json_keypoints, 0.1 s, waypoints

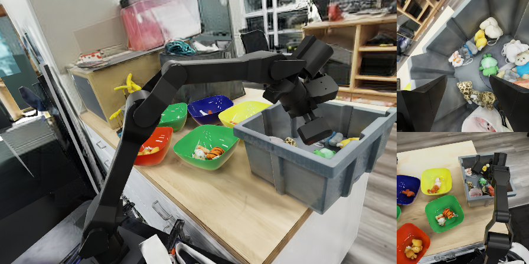R 460 -352 157, 64 -17 -75, -71 -51 -48, 67. Camera -116 -421 465, 71 53 -47, 49 -84 -21
{"arm": {"points": [383.7, -331.8, 247.3, 490.6, -329.7, 177.7, 429.2, -374.0, 135.8]}}

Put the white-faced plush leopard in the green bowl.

{"arm": {"points": [384.9, -332.3, 241.2, 495.5, -320.4, 171.6, 419.3, -374.6, 121.9]}}
